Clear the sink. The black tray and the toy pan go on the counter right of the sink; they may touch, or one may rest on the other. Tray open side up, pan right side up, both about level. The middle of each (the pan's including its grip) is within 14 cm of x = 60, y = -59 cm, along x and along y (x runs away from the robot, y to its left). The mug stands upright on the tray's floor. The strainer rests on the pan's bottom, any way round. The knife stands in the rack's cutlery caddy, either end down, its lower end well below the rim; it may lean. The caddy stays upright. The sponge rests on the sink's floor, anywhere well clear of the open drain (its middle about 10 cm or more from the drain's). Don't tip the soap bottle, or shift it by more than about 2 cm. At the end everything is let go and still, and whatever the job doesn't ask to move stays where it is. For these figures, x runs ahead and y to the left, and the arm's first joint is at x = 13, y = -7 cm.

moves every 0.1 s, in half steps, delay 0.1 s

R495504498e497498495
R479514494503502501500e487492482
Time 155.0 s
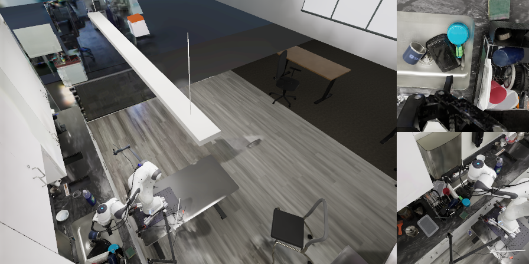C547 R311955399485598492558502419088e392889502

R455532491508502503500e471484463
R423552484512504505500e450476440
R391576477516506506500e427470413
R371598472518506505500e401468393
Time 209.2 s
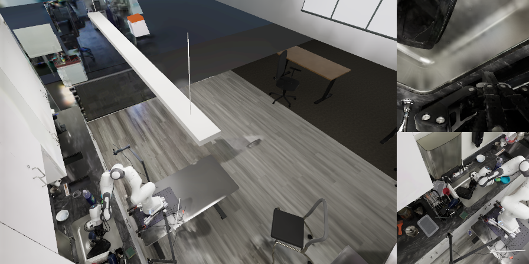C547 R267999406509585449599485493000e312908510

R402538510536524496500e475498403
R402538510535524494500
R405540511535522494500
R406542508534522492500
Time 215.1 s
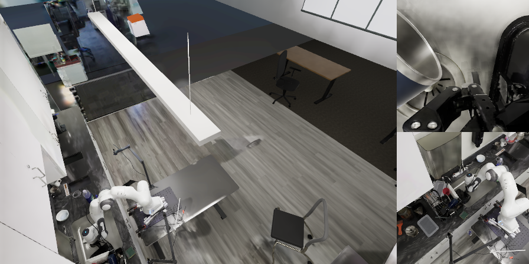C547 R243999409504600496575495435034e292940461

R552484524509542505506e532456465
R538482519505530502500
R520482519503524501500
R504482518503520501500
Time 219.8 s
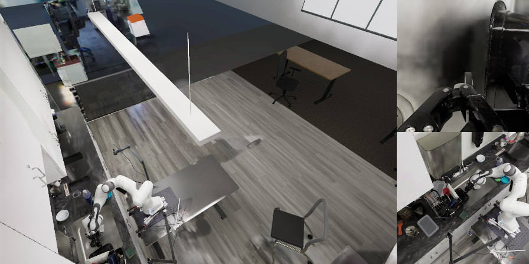C547 R254999399538571441539430440045e286956505

R528488475476500483492
R526488476477500485500
R527488478480500485500
R527488482480498485500
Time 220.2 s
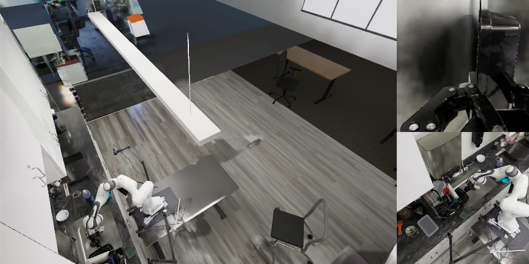C547 R256999394543558431532419451035e287963510

R526492485482498486500
R524494486483500488500
R526496485486500489500
R528498484488500488500e500516496
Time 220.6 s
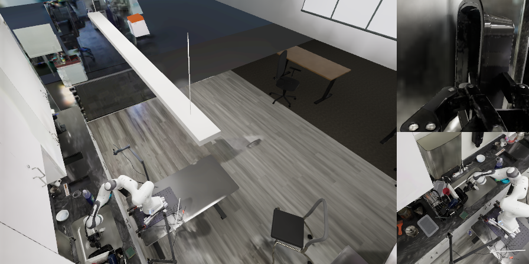C547 R259999389547547425526412461036e288969512

R528502484490498489500e497510488
R528506484491498491500
R524510486494496492500
R524512486494496492500
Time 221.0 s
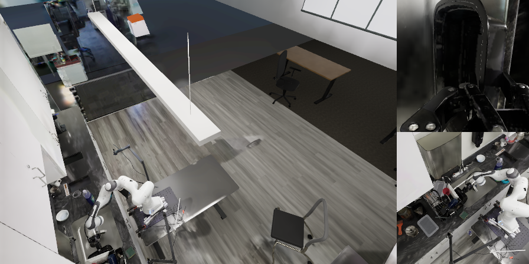C547 R262999384549537421520407469036e288973512

R516514497497496495500e494500483
R510516506e495492485
R503512519504498500464
R501508529508496503464
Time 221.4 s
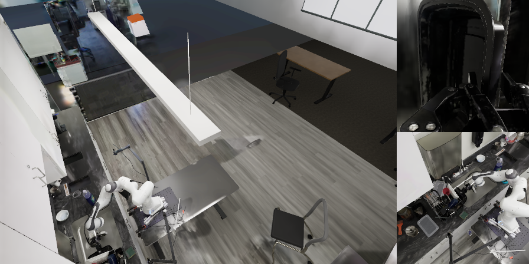C547 R264999380550530419517405475035e288976510

R499502534510496502467
R499500538511496504476e493446495
R498504546512496503488e494440496
R501500548515494504490
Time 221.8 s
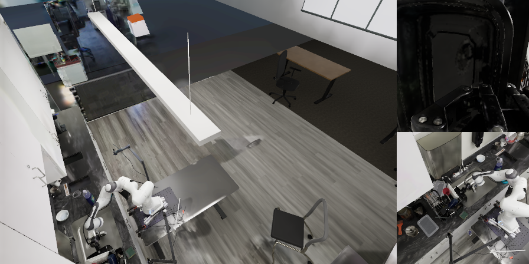C547 R263999380549528417516404477009e288975510

R508504547515492504491
R512510543517492503491
R515514539515492504491
R518518538515492504491
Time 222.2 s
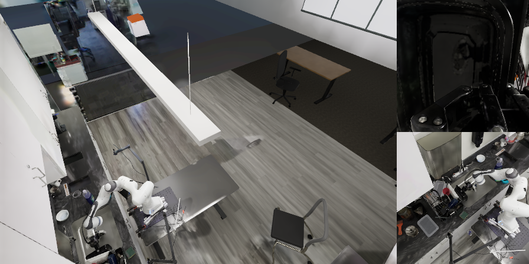C547 R261999381549528417516404477009e288972511

R518520538515492504491
R518520538515492504491
R511514532515494504491
R502504523511496504491
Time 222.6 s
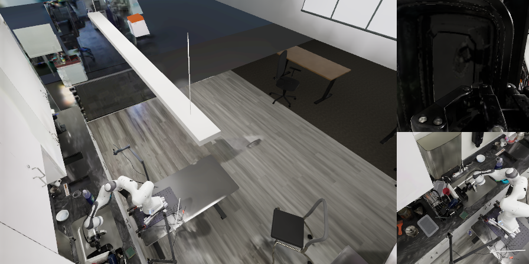C547 R263999383550530419516405475009e288971511

R494498516508498503491
R494498510505498502491
R495498503
hold
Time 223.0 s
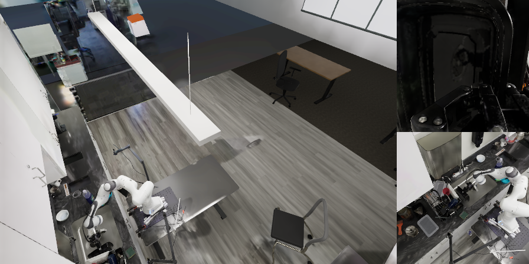C547 R263999386551534421519406471009e287967510

R500500496
R500502496
R500502496
R498500496
R497500495
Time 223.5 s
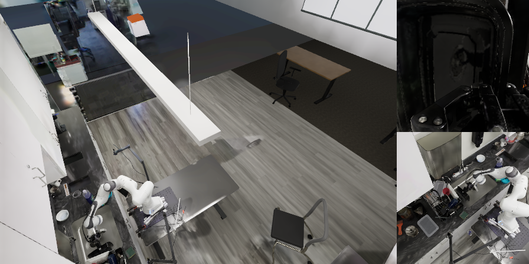C547 R264999386552535422519406471009e287966510

R497500495
R497500495
R497500495
R496500495
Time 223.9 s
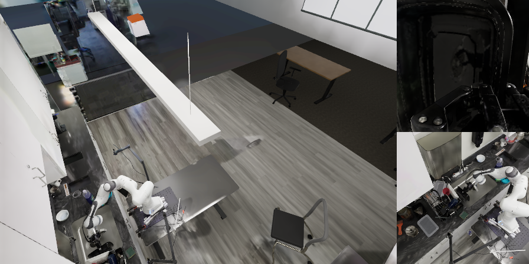C547 R264999386552535422518406471009e287966510

R486486509
R478470519
R471452536499502503491
R467438552
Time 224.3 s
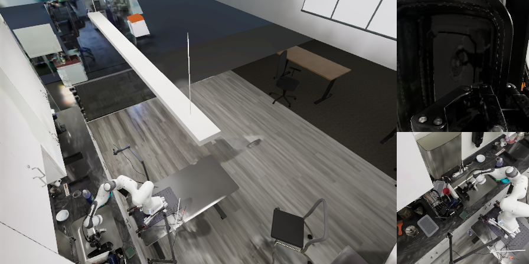C547 R262999387551534421518406471009e288966511

R473438562512500507491
R480440568522498514491
R494448565536496520491
R505456564547494528491
